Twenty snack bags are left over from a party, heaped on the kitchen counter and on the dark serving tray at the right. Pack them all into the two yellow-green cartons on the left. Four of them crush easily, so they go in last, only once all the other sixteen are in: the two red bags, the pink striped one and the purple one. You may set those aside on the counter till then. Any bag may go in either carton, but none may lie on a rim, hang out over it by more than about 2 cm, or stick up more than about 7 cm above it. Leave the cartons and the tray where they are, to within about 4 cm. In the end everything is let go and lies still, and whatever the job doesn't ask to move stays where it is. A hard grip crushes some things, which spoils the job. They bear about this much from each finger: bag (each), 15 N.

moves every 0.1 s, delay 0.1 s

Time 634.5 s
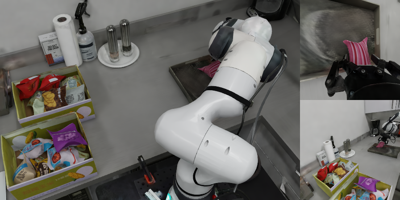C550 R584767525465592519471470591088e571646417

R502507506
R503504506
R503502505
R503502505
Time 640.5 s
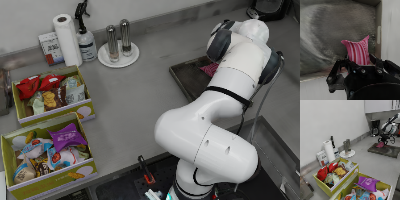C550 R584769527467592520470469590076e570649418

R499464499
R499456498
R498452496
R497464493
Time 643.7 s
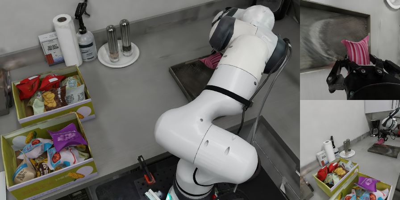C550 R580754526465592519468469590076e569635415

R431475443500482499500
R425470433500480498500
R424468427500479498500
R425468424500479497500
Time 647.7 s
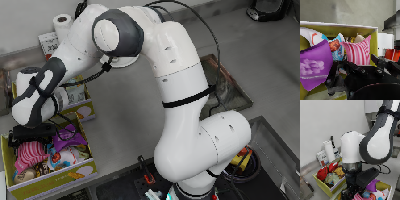C550 R388743390480591464409469471087e490609399

R495500505503500500500
R497502504503500500500
R498502503
R499502502
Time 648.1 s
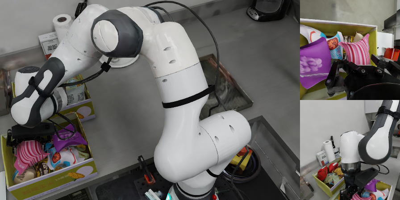C550 R387743391480592465410469470088e489610399

hold
hold
hold
hold
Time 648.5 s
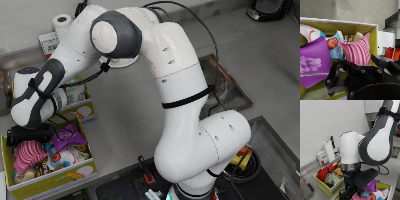C550 R387743392480592466410469470088e489610398

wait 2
R503489504
R505477508
R510458515
R515441519
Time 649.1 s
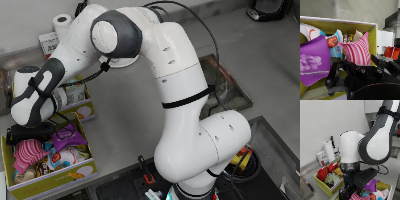C550 R386741393479592467410469471088e490608398

R522430521
R527426521
R540433525501497496500
R551442530504496495500
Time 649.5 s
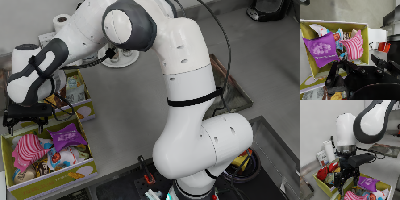C550 R388724402478592468409469472088e498600395

R565453539509496493500
R575461545512496491500
R581465549514496489500
R585467552516495488500
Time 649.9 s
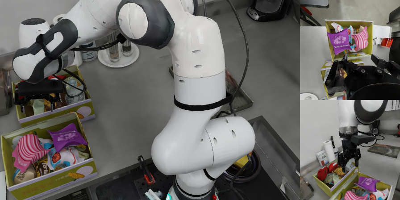C550 R402710417483596477408477470088e507590388

R583469551516495488500
R580470549516495488500
R567475537513495490500
R555480526510495491500
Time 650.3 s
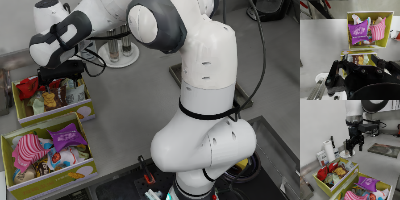C550 R423702435493600494406491466088e514582378

R538488511505496494500
R526494501502496495500
R518498496500496496500
R514499494499496497500
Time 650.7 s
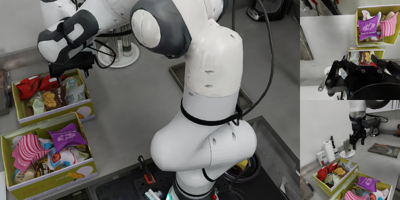C550 R431698441497600501406498466088e516579373

R513499495499496497500
R512499495499496497500
R510498496499497498500
R507498497
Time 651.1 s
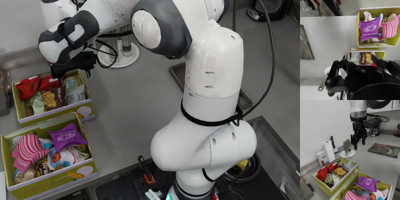C550 R433698440499600500407500464088e516579372

R503499497
R500499497
R498500497
R497500498
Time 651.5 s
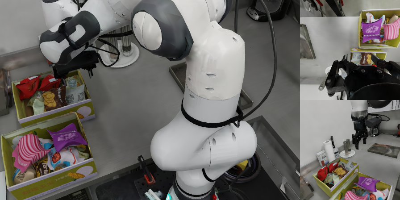C550 R435698440501600501407501462088e517579371

R498500499
hold
hold
hold
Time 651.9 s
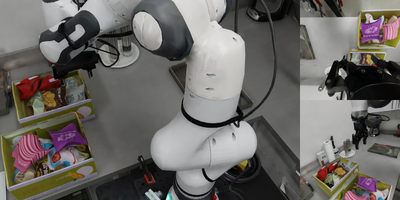C550 R435698439500600500407500463088e517578371

hold
hold
hold
hold
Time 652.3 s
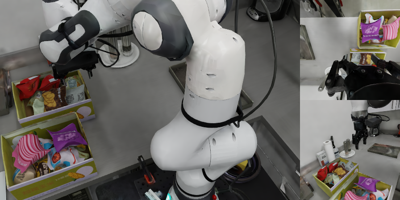C550 R435698439500600500407500463088e517578371

hold
hold
hold
hold
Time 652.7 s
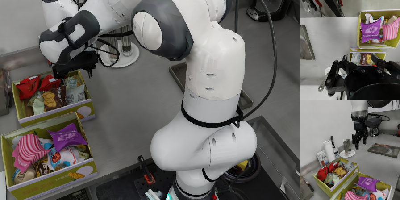C550 R435698439500600500407500463088e517578371

hold
hold
hold
hold
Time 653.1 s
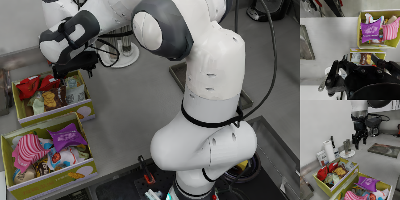C550 R435698439500600500407500463088e517578371

done
